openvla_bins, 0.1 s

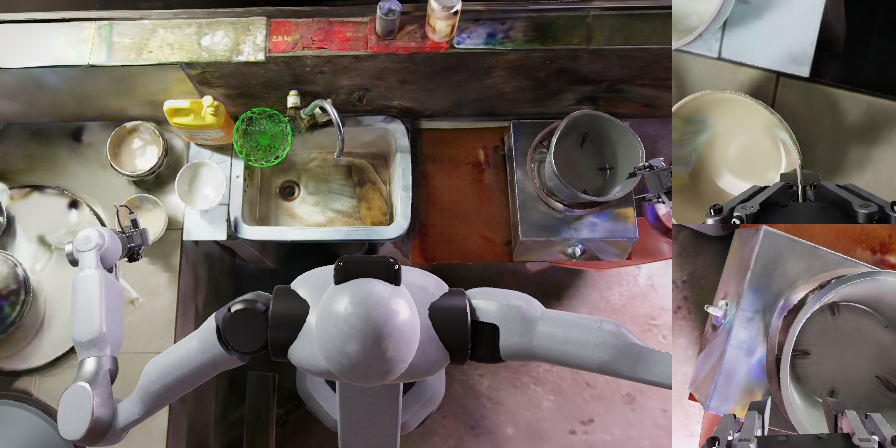R 656 -80 1203, 0 7 100, -32 -94 7, 43. L -516 51 1470, 0 0 100, 24 97 0, 3. Camera 1487, -6 -21 -98

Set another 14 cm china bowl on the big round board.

128 128 128 128 128 128 124 128 128 129 128 128 128 0
